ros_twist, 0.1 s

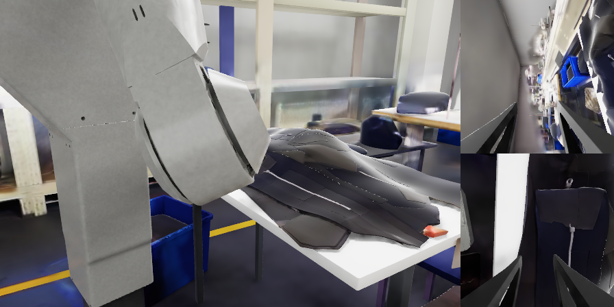R 341 -145 62, 54 32 -78, 84 -10 54, 43. L 475 222 446, 54 -84 -1, 0 1 -100, 54. Camera -253 -776 359, 62 74 -26, 77 -64 0

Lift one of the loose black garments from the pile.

right_twist: {linear: {x: 0.081, y: 0.033, z: -0.078}, angular: {x: -0.02, y: 0.03, z: 0.01}}
right_gripper: {position: 0.043}
left_twist: {linear: {x: -0.001, y: 0.000, z: -0.004}, angular: {x: 0.04, y: 0.00, z: 0.00}}
left_gripper: {position: 0.054}
